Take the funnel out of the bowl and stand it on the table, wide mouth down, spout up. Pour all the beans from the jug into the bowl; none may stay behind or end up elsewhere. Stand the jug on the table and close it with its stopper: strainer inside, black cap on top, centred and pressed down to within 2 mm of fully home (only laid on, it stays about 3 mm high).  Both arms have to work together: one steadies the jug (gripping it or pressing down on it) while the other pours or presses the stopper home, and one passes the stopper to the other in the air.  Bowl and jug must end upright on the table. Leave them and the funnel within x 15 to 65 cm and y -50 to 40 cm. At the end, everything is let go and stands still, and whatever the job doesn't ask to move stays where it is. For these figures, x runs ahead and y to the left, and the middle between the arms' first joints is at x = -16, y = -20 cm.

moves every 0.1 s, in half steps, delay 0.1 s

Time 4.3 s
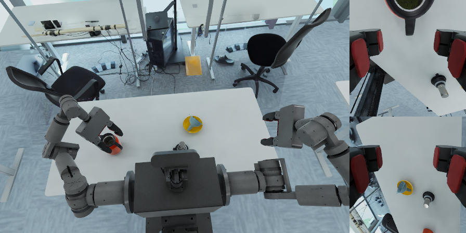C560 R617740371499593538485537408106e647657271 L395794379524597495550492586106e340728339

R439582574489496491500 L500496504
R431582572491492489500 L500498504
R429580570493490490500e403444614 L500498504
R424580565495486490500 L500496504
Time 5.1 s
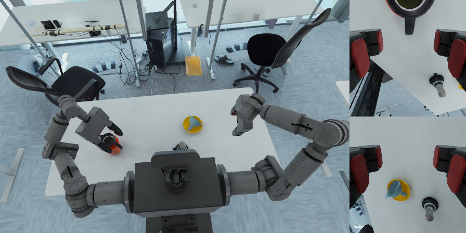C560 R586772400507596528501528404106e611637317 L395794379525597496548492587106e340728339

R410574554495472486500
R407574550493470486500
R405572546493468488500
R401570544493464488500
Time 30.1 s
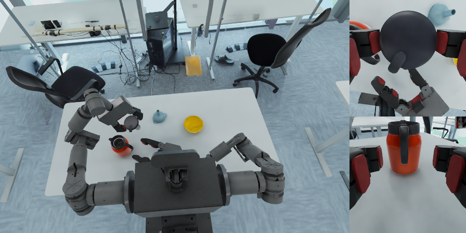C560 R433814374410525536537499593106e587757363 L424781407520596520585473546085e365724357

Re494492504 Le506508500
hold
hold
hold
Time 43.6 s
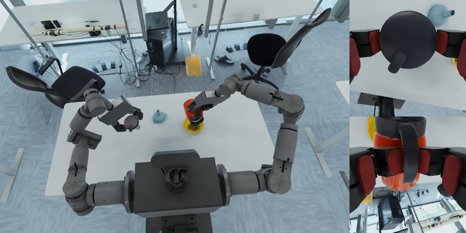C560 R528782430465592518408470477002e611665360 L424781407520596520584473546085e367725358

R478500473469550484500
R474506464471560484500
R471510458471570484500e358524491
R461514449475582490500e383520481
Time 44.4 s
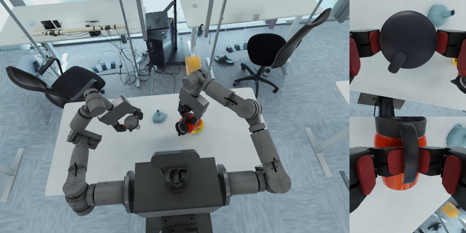C560 R513786413487599504437489577001e570666357 L424781407520596520584473546085e367725358

R447522457491574523500
R444520460492566532500e561458484
R444520464492558536500e569464490
R442520470491548540500
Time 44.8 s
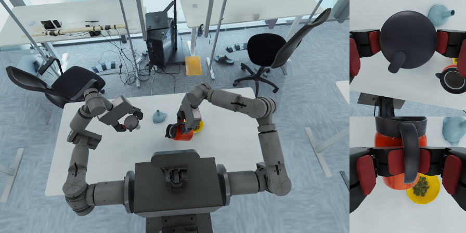C560 R502791403471596507485489598002e578658353 L424781407520596520584473546085e367725358

R443520476491542540500
R445518482491536542500
R445520482493530542500e560528536
R447520487495524542500
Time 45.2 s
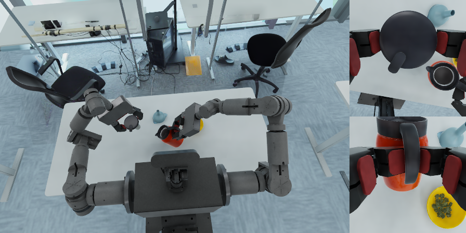C560 R490796397448584513516495599002e589657355 L424781407520596520584473546085e367725358

R444518492497520542499
R448520497500518538499
R450520499504514536499
R456522497504510534499
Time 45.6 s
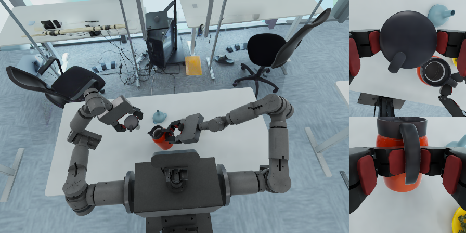C560 R479801395428567521529502596002e600673367 L424781407520596520584473546085e367725358

R460520501506508532499e529628546
R462522502508506529499e514628531
R460522497508504527500
R460526499510504525500
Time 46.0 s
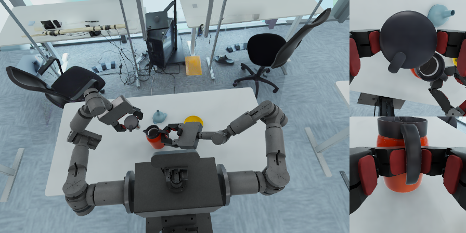C560 R470805396417548528533503594002e606700375 L424781407520596520584473546085e367725358

R460530501512504525500
R468530500511504521500
R474528500509502517500
R480528497505502512500
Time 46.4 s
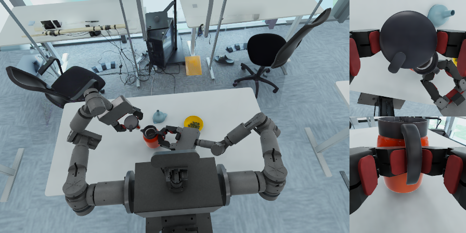C560 R464812398412533534536500593002e607726375 L424781407520596520584473546085e367725358

R484524497503502508500e499560484
R490522497502500506500 L511496491498496502490
R492520499 L523492483494490504490
R494518498 L546484471486480505490
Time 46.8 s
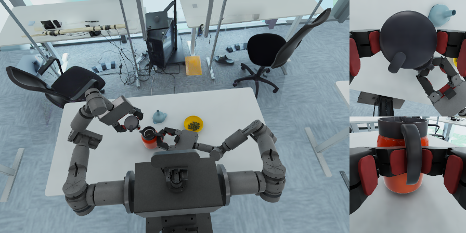C560 R461817398411527536537499593002e606738372 L425780406518596519584474549085e370724359

R496516496498500502500 L561478460482472507490
R498508498 L559478460483476509490
R500504498 L552480465486480507490
R500504498 L538488474490484505490
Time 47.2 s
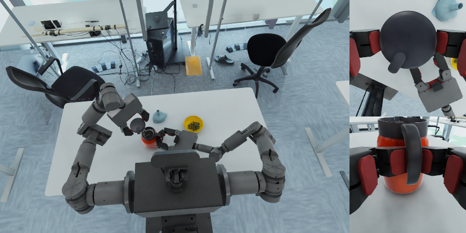C560 R461819398410526536537499593002e606741372 L436777399511599511575485565085e384717364

R500504496 L527494482494488506490
R500504496 L515500489496492504490
L506504494
hold
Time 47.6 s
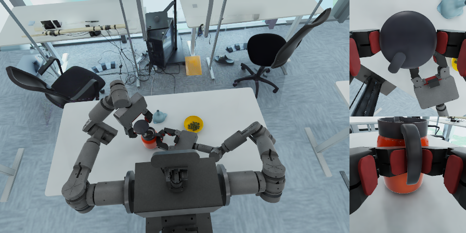C560 R461819398410526536537499593002e606741372 L441776395507600507570490571085e391713365

hold
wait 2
L506502504498500502490
L511504509
L521514515496500506490
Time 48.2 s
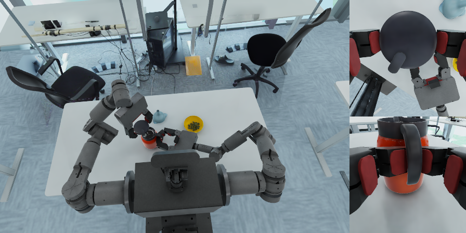C560 R461819398410526536537499593002e606741372 L442776395506600505569492572085e393712365

L527526520493500510490
L525544518494502508490
L519556515494502506490
L511564509
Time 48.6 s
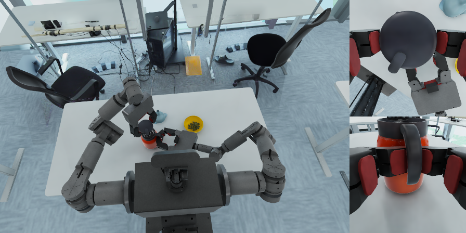C560 R461819398410526536537499593002e606741372 L447783399501600501570498571085e400711365

L508566504
L504560502
L500552502
L500538500e506534496
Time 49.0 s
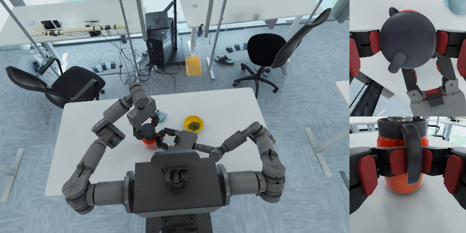C560 R461819398410526536537499593002e606741372 L448796400500600500571500571085e401718364

L500526500e510528497
L500516500
L500512500
L500504500500500502533
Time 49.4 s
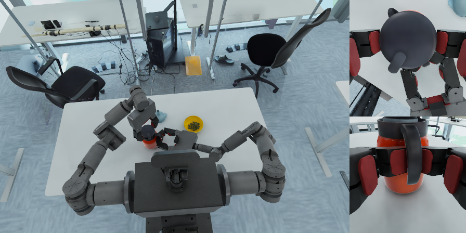C560 R461819398410526536537499593002e606741372 L447801400500600500570500571085e401723364

L500498500500500502533
L500498500500500500533
L500498500
hold
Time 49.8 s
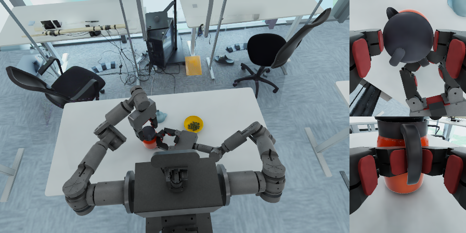C560 R461819398410526536537499593002e606741372 L448801400500600500570500571106e402723364

hold
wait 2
L500490500
L500482500502500498500
L496466496506500494500
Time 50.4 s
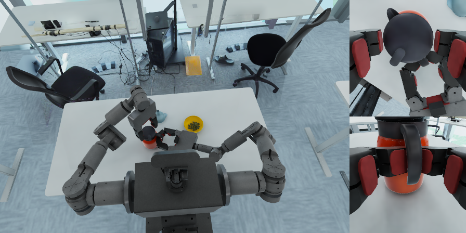C560 R461819398410526536537499593002e606741372 L448800400500600500570500571106e401723364

L491454489506500492500
L470466472504500494500
L457480457504500496500
L455498455
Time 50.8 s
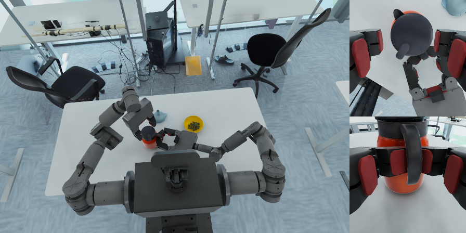C560 R461819398410526536537499593002e606741372 L445792396505600505570493571106e396724364

L458508459e450518493
L470516470e454510495
L477520477
L489520487
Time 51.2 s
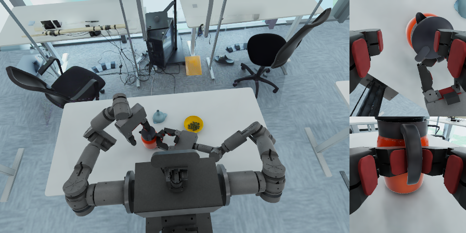C560 R461819398410526536537499593002e606741372 L436794389505600505570493571106e386728362

L494518494
L498512498e482496499
L500508500e484490501
L500506500
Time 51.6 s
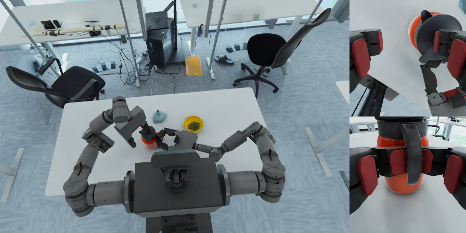C560 R461819398410526536537499593002e606741372 L436797387505600505570493571106e384730362

L500508500
L500508500
L500508500
L500508500
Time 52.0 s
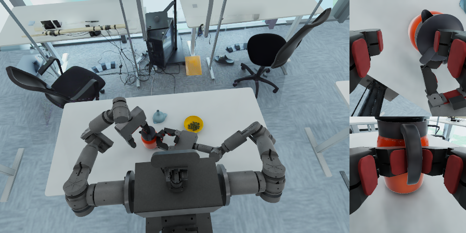C560 R461819398410526536537499593002e606741372 L436798387505600505570493571106e383731362

L500506500
hold
hold
hold
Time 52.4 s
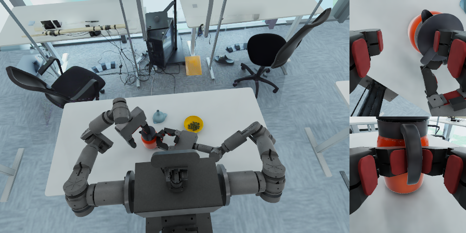C560 R461819398410526536537499593002e606741372 L436799388505600505570493571106e382731361

hold
L500504500
L500506498
L500506498
L500504500
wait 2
